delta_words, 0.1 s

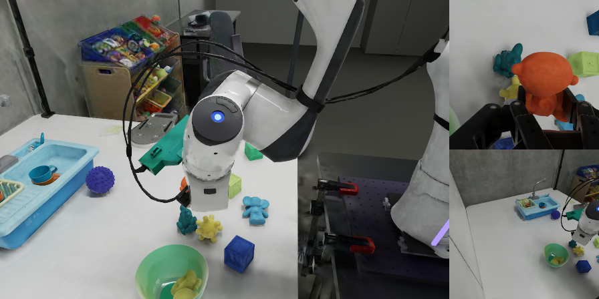R -56 469 549, -14 83 55, 64 -35 69, 43. Camera 646, 0 54 84, 100 0 0

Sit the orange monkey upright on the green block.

R right 39 up 9 away 79 tipaway 6 cw 9 tipleft 6 close 40
